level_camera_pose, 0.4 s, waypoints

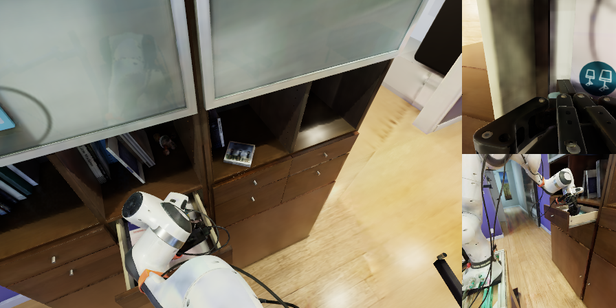R -119 869 395, 37 91 18, -84 41 -36, 1. Camera 1123, 0 74 67, 100 0 0
R470717349537591518416541464001

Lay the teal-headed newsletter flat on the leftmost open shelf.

R466716344523597510412525460002
